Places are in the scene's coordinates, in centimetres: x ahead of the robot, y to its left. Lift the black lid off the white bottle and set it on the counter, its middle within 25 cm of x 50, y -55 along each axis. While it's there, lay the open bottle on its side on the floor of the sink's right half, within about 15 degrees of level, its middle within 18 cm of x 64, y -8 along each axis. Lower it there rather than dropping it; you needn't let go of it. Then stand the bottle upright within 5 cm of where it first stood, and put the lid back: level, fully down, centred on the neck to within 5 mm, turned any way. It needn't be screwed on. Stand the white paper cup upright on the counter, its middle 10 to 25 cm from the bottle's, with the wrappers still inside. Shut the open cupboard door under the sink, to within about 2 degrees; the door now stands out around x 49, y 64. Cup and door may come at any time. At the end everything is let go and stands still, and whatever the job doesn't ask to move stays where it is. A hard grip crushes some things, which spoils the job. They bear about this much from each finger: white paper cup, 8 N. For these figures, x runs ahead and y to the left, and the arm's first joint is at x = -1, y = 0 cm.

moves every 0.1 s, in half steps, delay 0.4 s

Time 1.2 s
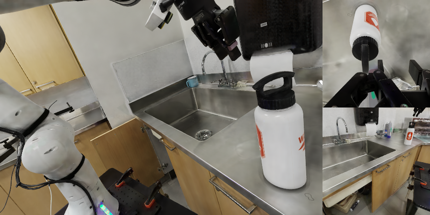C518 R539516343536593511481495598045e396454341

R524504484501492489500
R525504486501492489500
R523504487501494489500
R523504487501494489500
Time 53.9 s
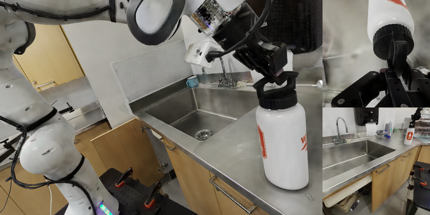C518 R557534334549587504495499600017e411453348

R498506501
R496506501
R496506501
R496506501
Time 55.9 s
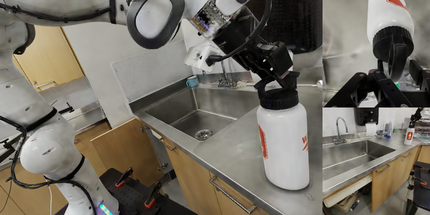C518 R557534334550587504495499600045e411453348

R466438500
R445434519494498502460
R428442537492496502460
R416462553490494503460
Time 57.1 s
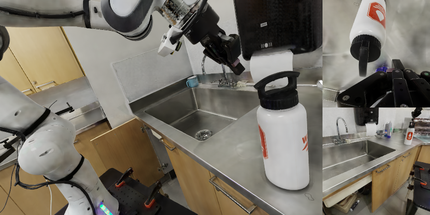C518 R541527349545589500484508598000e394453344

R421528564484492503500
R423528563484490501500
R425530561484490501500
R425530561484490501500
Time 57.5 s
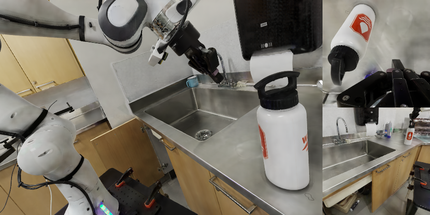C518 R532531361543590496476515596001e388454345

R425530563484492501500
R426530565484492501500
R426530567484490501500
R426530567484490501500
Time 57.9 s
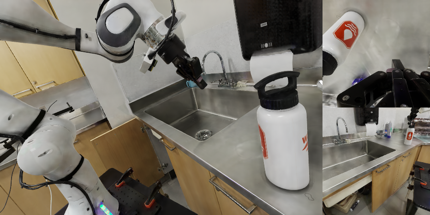C518 R523535372541591492469522593001e383455345

R428530566484490501500
R430528564484490501500
R430528564484490501500
R431528563484490501500
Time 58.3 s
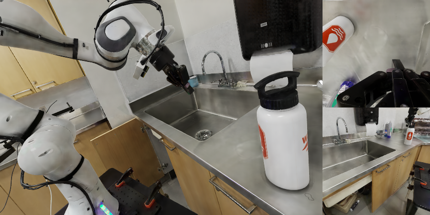C518 R514539383539591488462528588001e380456346

R433530562484490501500
R433530562484490501500
R435532562484490501500
R438532563484490501500
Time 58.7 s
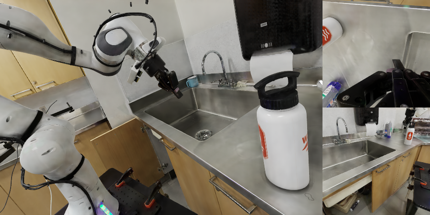C518 R504543394537591484455533583001e378456347

R438534565484490501500
R439536567484490501500
R441536566484490501500
R443536568485490500500
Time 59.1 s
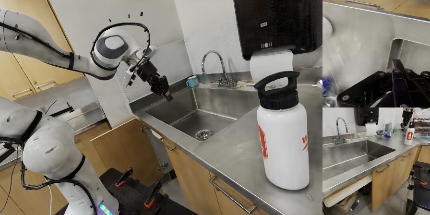C518 R495546405537591480449538577001e378456347

R444534570485490500500
R444532570487492500500
R444534570487490500500
R442534570489490499500
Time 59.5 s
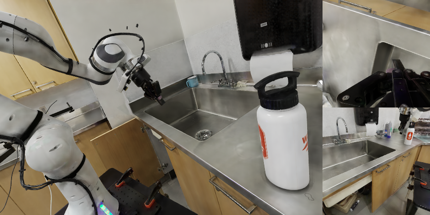C518 R485551415538589476442543569001e380455349

R441534568489490499500
R441536568491490497500
R441536566493488496500
R441536566493488496500
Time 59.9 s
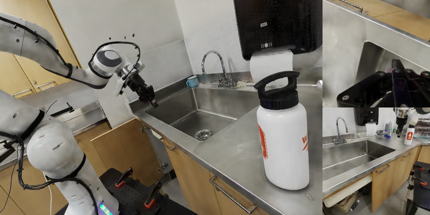C518 R476555426539588473437547562001e383454352

R440536564494486494500
R440536564494486494500
R440538564495486491500
R440538562497486490500
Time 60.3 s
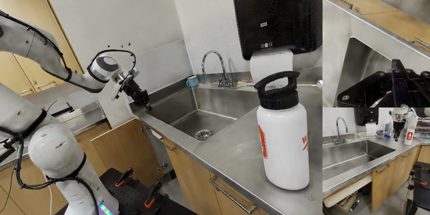C518 R466560436541587473432549556001e386454356

R438540563497486490500
R438540563500486492500
R436542564501484491500
R436542564503484491500
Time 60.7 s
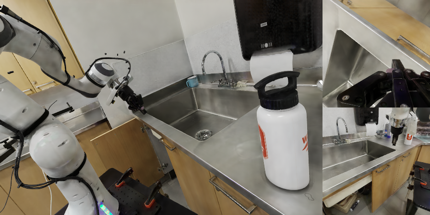C518 R456565445545586475429552548001e389453361

R434544564503484491500
R430546565506482492500
R428548566508482491500
R428548566508482491500
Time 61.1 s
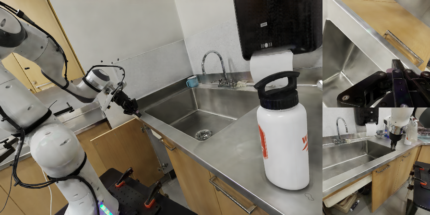C518 R446570454551583479427555541001e392453366

R426550565510482491500
R425552563512480490500
R425552561512480492500
R421552558512480492500
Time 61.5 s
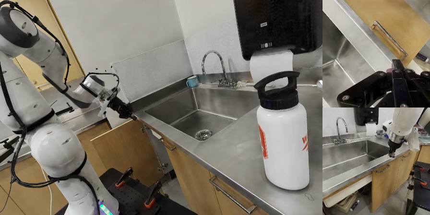C518 R436575462557581485426558535001e396454372

R421550558512482490500
R421550556512482490500
R419550556512482490500
R417552557512480490500
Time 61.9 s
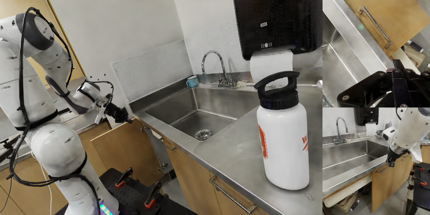C518 R425581471562578496426560529001e401456380

R417552557512480490500
R417552557512480492500
R417552557510480493500
R424550553510482493500
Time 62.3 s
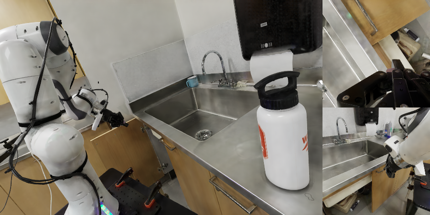C518 R414586478567574507427563524001e405459389

R441542541509488495500
R450538534507490496500
R455532531507490496500
R459528529507490496500
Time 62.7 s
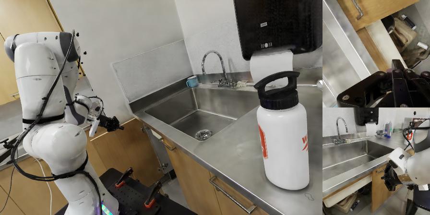C518 R403592486569570518428566519001e407464399

R461526524507492496500
R467522521508492498500
R470520518506494498500
R473518515506494498500
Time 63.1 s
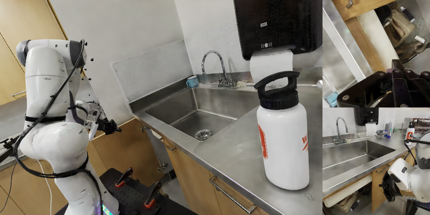C518 R397596491570568523429568517001e406469406

R475516514506494498500
R474516512506494498500
R476516511506494500500
R481512508504496501500
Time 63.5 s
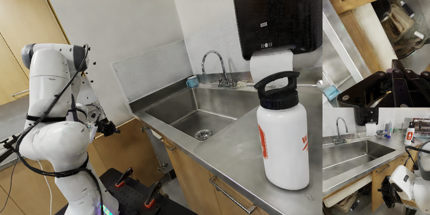C518 R393598493570566527429569515001e405472410

R485510505
R489508504
R490506501
R490506501
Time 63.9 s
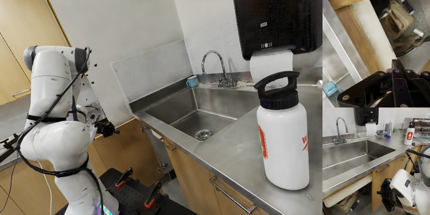C518 R391599495570565529430570514001e405473411

R490506501
R492506500
R494506500
R498504499
hold
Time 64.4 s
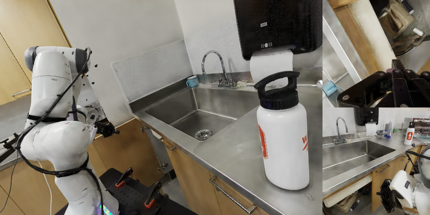C518 R390599495570565529430569515001e405474412

hold
hold
hold
R484506509503496497500
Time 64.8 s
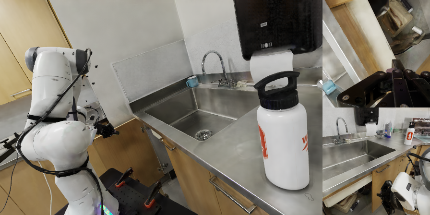C518 R389600495570565530429569515001e404474412

R469514520505492494500
R447526533506486492500
R432534544508482491500
R425540550507482489500
R419538548507482489500
R414534545505482490500
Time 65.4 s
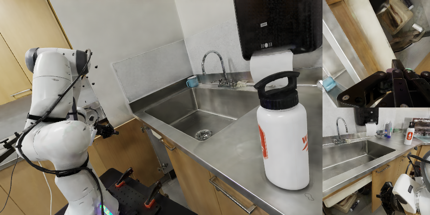C518 R386601497570563535430570514001e402476414

R413530544503482491500
R411520538501482489500
R410512534500482487500
R409508530498480488500
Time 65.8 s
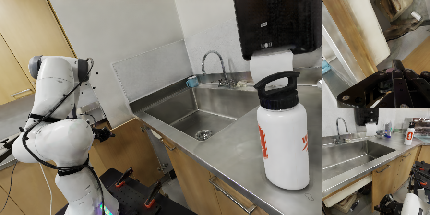C518 R374606503568557545433573509001e396483420

R406504529496480487500
R406502527494480487500
R408500526494480487500
R408500526493480485500
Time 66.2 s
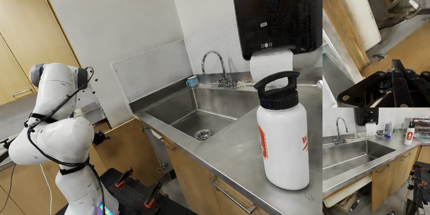C518 R360608507566553553435576505001e389489424

R408502526495480485500
R408502526495480485500
R407504524495480485500
R405502525493480485500
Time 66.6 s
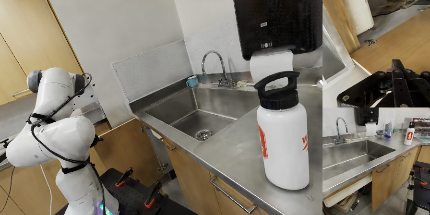C518 R346608510562550560439579497001e382493425

R408502526493480485500
R406502527493480485500
R406502527495480485500
R408502526495482485500
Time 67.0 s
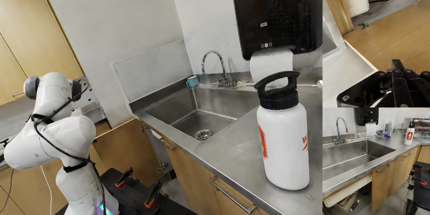C518 R331608512558547567444583491001e374498425

R408502535495484485500
R411502544493486485500
R415502551494488487500
R431504569491496490500
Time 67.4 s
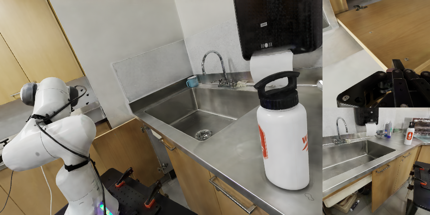C518 R317608514553544572450585484001e367504424

R447506585489502491500
R459508596488508493500
R479516601487510498500
R494526596484512501500
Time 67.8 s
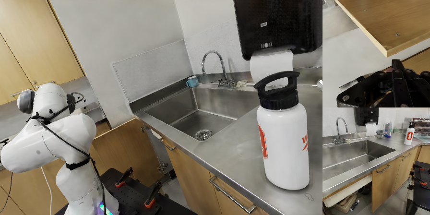C518 R305607519550542576456588480001e360512423

R515536581483510507500
R526542571483508512500
R539544557483504514500
R542540548484502515500
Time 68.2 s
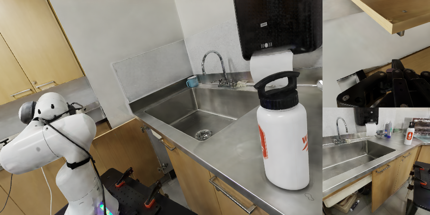C518 R301606532554542573459589480001e356523423

R531530534485500513500
R527526527485498513500
R521522521485498513500
R520522517487498512500
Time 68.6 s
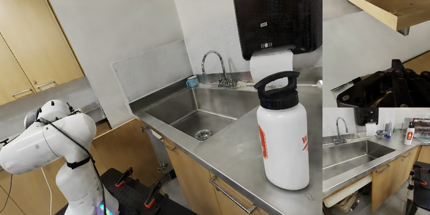C518 R306611541555547569455586478001e355532424

R519520513486496510500
R516520510488496510500
R515520508488496510500
R512518507488496510500
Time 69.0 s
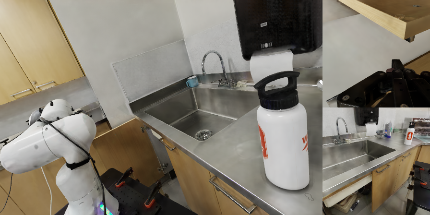C518 R311613544554551568451584476001e358533426

R514516506488496510500
R512514505488498510500
R509510501490498507500
R504506499490498507500
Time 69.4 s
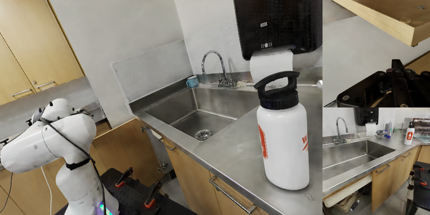C518 R313615546552553567449582475001e360533427

R499506496490496507500
R497506497492496507500
R499504496491496505500
R501500498493498504500
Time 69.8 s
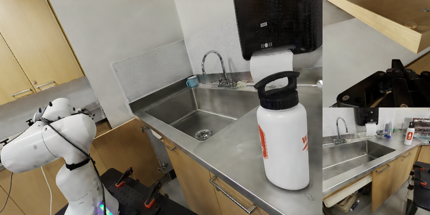C518 R315616547552554566448582475001e362533428

R501496498494498502500
R499494498
R499496498
hold
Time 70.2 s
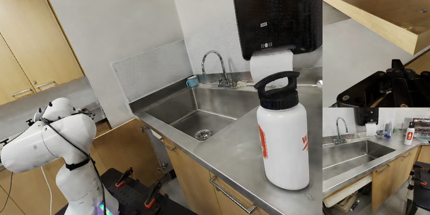C518 R315617547550557565446580472001e362532428

hold
hold
hold
hold
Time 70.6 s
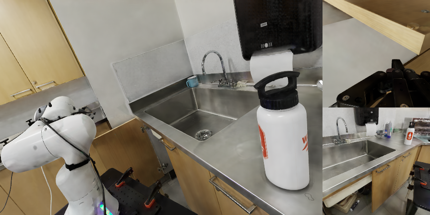C518 R315616547549558565446579470001e363531429

hold
R512500484500500500500
R523500466498498499500
R539500444497498497500
R551494428495498497500
R558490417496498495500
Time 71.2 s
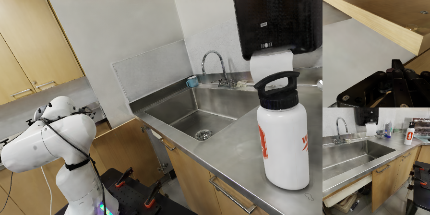C518 R315617547549558565447579470001e364529429

R570488416493494492500
R582488414490494488500
R588486419488492487500
R594486425485490486500
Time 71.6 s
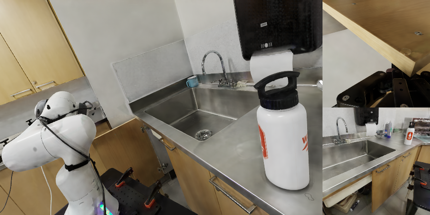C518 R319618539549559564449579466001e369521430

R595486433482488482500
R594484438480486481500
R596484452479484479500
R595484462479484479500
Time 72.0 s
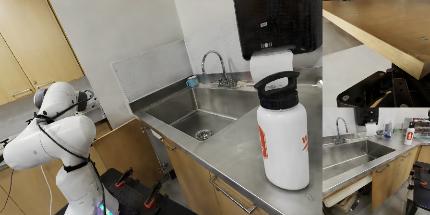C518 R330618528551561561455579458001e376509430

R594486471480484481500
R593486490480484483500
R592488505480486483500
R589488519483486484500
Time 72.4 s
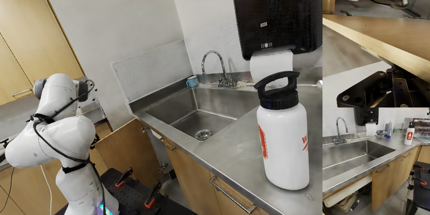C518 R344618521553562557466578447001e383500428

R585490530483488486500
R581492538486488488500
R576492544486488488500
R577494547486488488500
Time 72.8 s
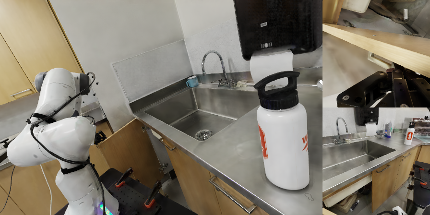C518 R360618520556563554477574437001e390495427

R577494552486488488500
R576496556488488487500
R576500558485488486500
R576504558482486482500
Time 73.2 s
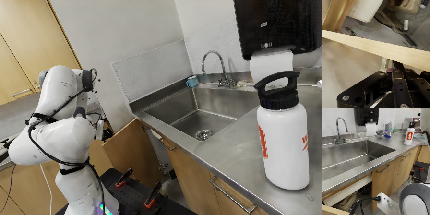C518 R373618524557564551485569429001e395493427

R576514556477482480500
R577526554474482477500
R574540549469480474500
R572548545466478471500
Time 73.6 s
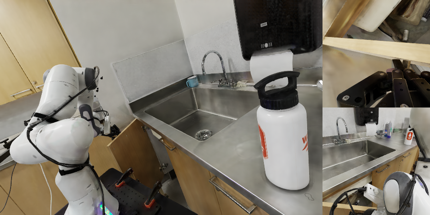C518 R386618529559564548495563423001e399494428

R567552540463478469500
R562554539463478469500
R562552538465478469500
R562550539465480469500
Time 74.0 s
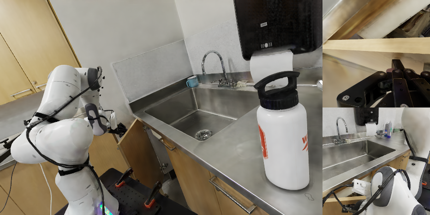C518 R399621532563563545511550414001e402497429

R562544538470482470500
R560540538473484473500
R558534539478488475500
R554528540483490478500
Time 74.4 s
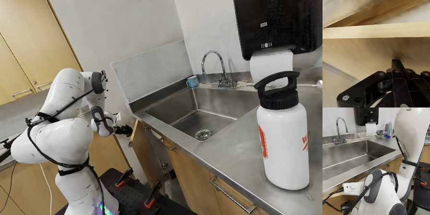C518 R409627534567562541528529409001e404503432

R538520536488494483500
R531516534491494484500
R527514534494494487500
R523512533494496487500
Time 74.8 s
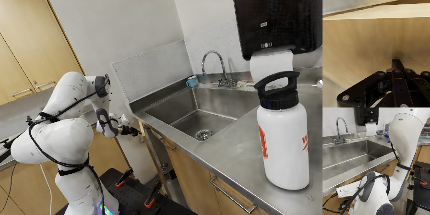C518 R419632536570560538538513408001e405508434

R520510531496496489500
R516508531497496490500
R515508529497496490500
R515508529497496490500
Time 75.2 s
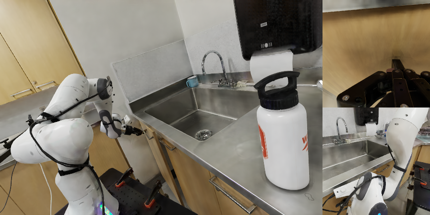C518 R424634537572559536542505409001e406511435

R515508529499496490500
R511508528500498492500
R506506527502498493500
R504504528503500495500
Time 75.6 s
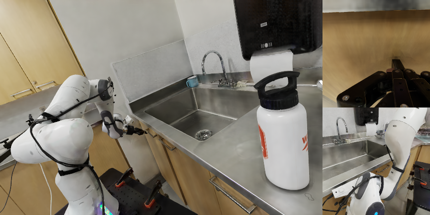C518 R427635538573558536543501410001e406513435

R504502528503500495500
R504502528505500494500
R504502526505500494500
R504502526505500494500
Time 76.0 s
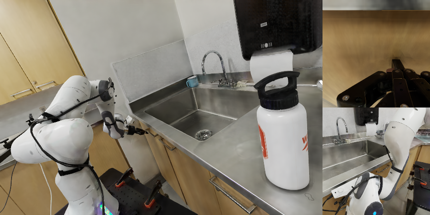C518 R428636538573558536544499410001e406514436

R504500526505500494500
R504496526505500494500
R505494524505500494500
R508492520503500495500
R509490516
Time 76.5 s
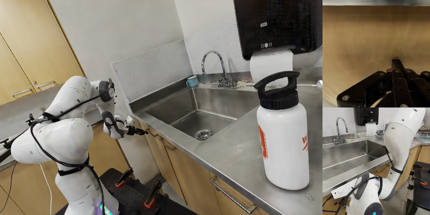C518 R427637539573558535544499410001e406515436

R510488514
R510488514
R510488514
R508482493503508495540
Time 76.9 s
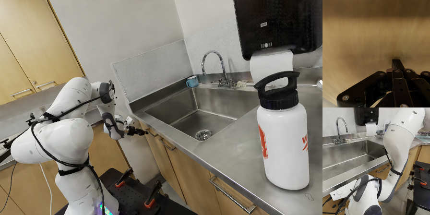C518 R427638540574558536544499410001e406517436

R505476475503516495540
R503468447503528497540
R495462424504536499540
R488458407504542499540
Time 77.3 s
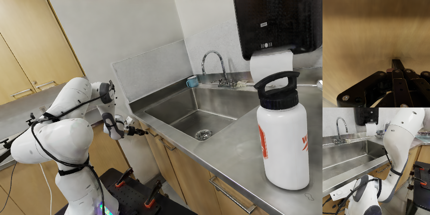C518 R427638540574557536544499410003e405517436

R478454394504542499540
R472450387504542499540
R470450384504542501540
R472448383504544501534
